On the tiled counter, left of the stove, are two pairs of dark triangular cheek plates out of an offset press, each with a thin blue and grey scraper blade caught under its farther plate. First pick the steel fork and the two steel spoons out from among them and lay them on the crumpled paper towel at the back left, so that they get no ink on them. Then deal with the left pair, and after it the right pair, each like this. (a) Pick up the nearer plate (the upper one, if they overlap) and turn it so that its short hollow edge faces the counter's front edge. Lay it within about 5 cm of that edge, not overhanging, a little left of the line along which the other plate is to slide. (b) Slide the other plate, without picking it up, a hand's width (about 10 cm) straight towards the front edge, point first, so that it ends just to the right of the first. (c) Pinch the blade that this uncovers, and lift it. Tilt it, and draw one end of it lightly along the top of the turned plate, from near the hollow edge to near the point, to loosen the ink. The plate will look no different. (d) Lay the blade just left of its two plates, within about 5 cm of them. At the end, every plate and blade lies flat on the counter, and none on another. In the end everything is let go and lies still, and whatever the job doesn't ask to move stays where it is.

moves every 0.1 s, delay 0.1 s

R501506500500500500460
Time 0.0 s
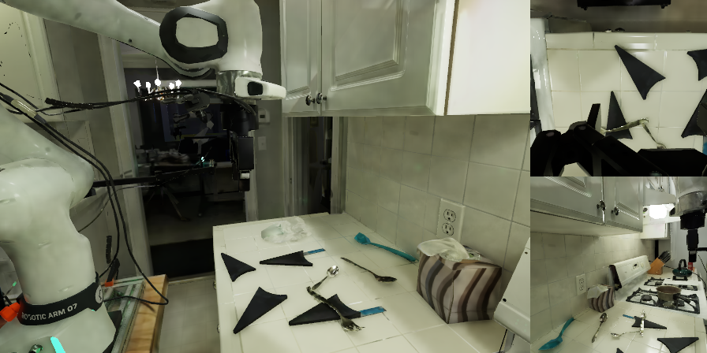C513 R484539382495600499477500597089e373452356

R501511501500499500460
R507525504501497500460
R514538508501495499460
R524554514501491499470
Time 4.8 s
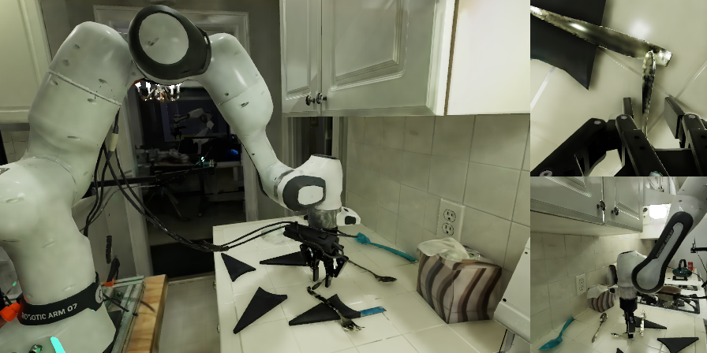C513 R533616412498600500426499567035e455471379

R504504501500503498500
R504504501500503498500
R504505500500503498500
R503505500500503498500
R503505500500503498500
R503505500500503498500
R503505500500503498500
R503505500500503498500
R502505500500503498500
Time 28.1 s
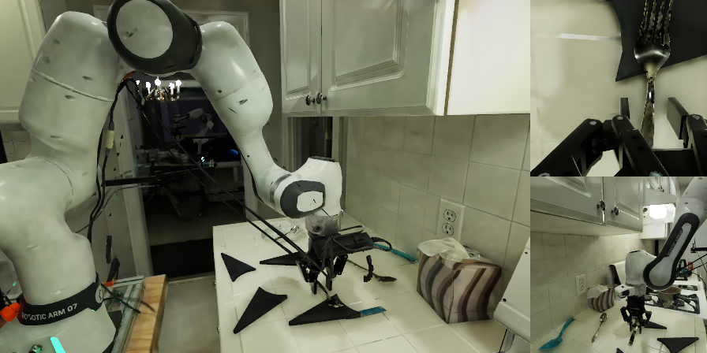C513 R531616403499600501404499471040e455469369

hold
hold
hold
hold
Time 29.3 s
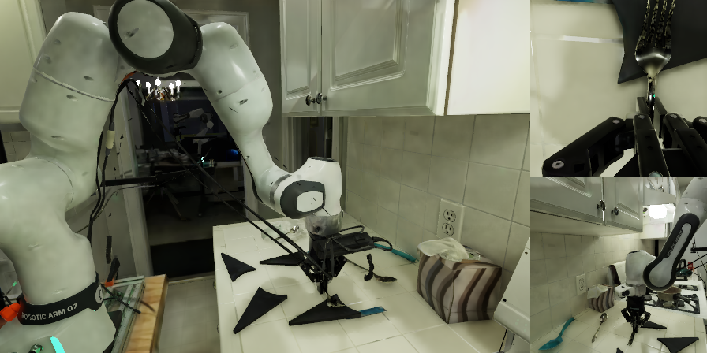C513 R532616403500600500404500471010e455469369

R499500500500500500491
R499495500
R499490500
R499482502
R498473505500502500491
R494469518500506501491
R489469530500510502491
R481476550500517503491
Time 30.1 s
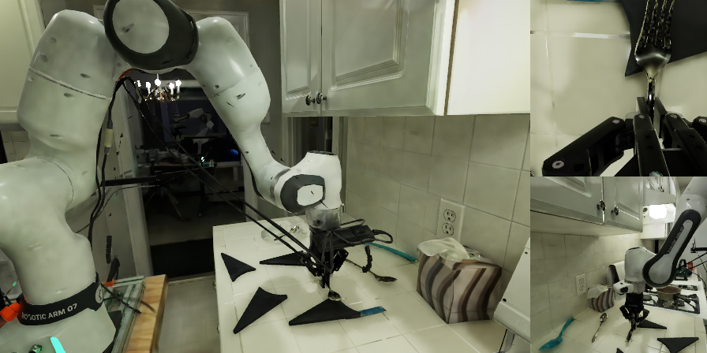C513 R533611405502600501404502473010e453468370

R478483565500523503491
R476489578500527503491
R477493583500530503491
R479495584500531504491
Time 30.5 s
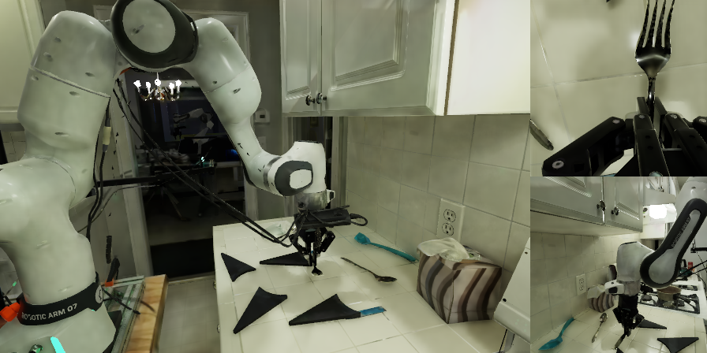C513 R528607425503600501400503495010e450466377

R482499584500532504491
R485501584500533504491
R486503584499533504491
R487504585499533504491
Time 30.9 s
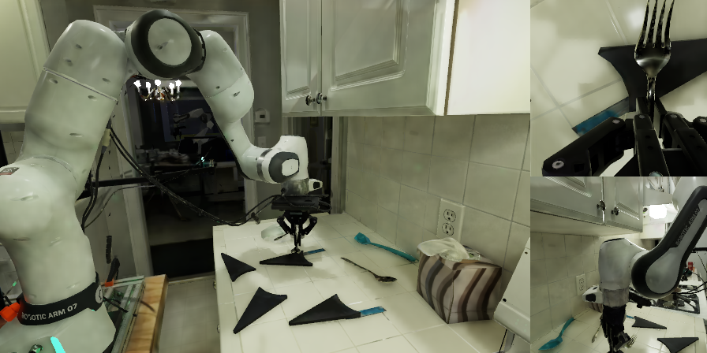C513 R521605451503600501404503526010e448469389

R487504586499533504491
R487504585499532504491
R488504583499531504491
R491508572499527504491
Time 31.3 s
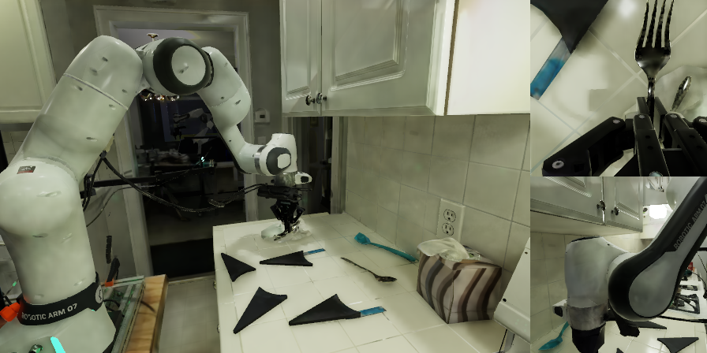C513 R515605477503600501417502556010e447476401

R493512562499523503491
R497517542499517503491
R500521527499512504491
R502520513499507504491
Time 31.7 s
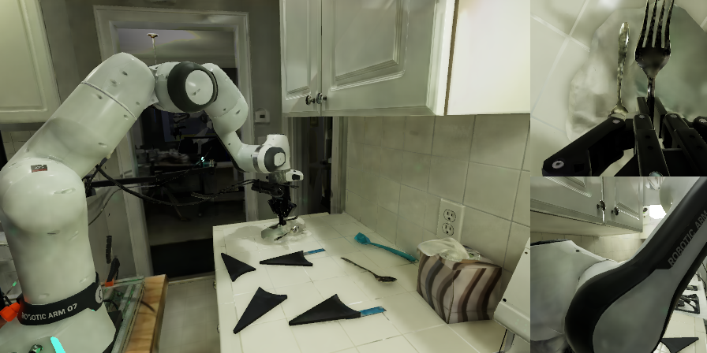C513 R512608495504600501431501572010e447484411

R503517505499504504491
R502511502499502504491
R500506502499502504491
R498503503499501504491
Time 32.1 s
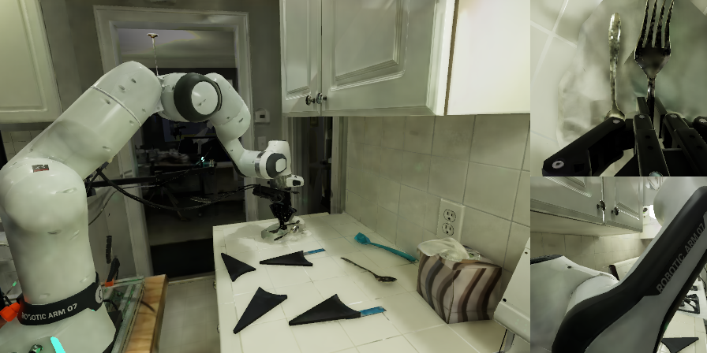C513 R513613496503600501433501575010e448489414

R498503502499501504491
R497502502499501504519
R497503501499501504519
R497502501499501504518
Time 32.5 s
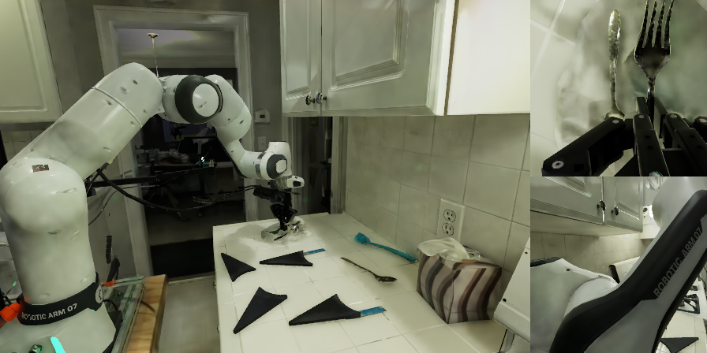C513 R513614497503600501433501575015e449490414

R497502501499501504508
R497501501499501503500
R496501501499501503500
R496501501499501503500
R497501501499501503500
